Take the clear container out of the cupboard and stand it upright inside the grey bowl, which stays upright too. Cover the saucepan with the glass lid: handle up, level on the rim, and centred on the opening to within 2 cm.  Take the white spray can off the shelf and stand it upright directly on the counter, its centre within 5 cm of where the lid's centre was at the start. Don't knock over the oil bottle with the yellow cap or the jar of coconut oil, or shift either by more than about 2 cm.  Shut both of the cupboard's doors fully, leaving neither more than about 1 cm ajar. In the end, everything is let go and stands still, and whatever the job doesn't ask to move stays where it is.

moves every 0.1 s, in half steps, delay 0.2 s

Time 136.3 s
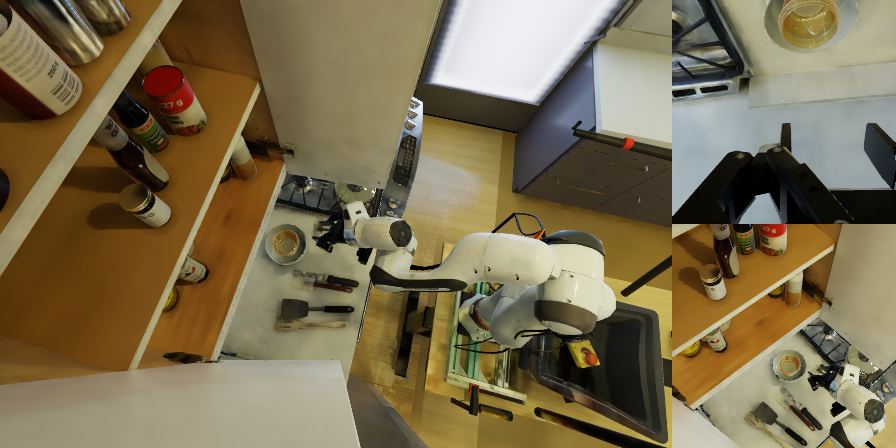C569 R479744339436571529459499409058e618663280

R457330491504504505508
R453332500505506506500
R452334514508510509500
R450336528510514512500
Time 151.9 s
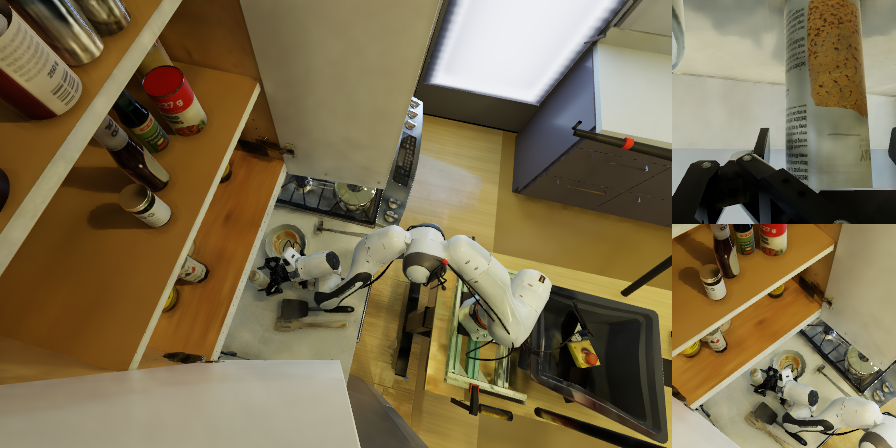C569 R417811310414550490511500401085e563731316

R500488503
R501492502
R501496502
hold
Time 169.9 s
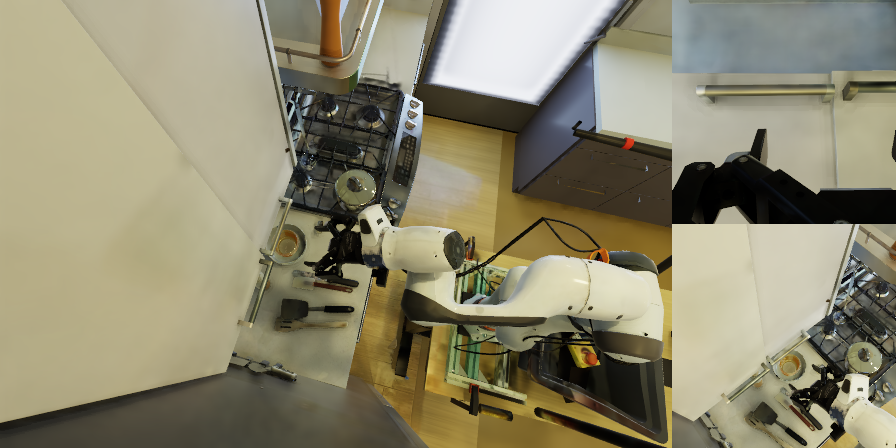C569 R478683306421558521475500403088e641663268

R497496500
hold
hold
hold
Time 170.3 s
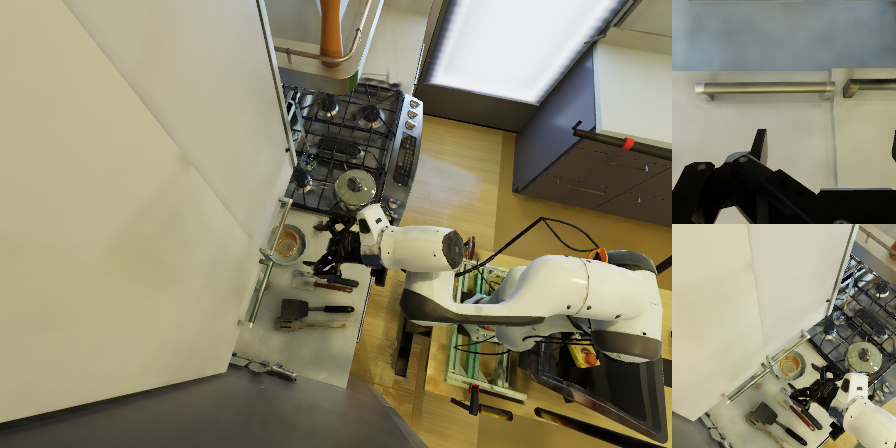C569 R477682306421557521475500403088e641663268

hold
hold
hold
hold
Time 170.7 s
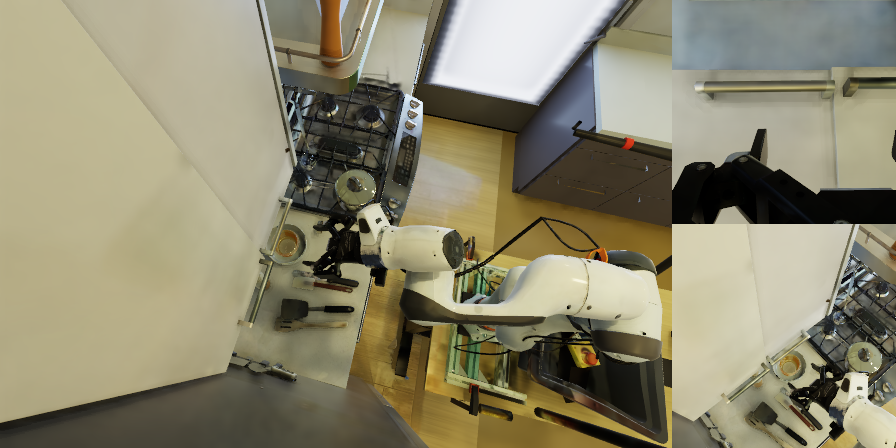C569 R477682306421557521475500403088e641663268

hold
hold
hold
hold
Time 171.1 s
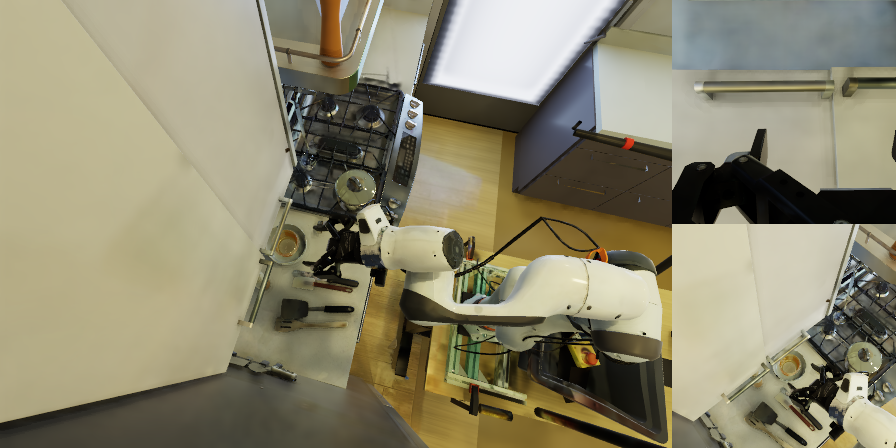C569 R477682306421557520475500403088e641663268

hold
hold
hold
hold
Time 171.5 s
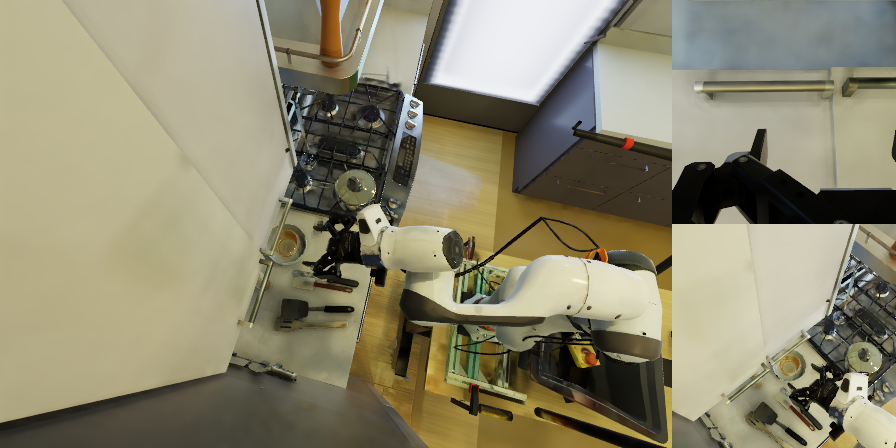C569 R477682306421557520475500403088e641663268

done
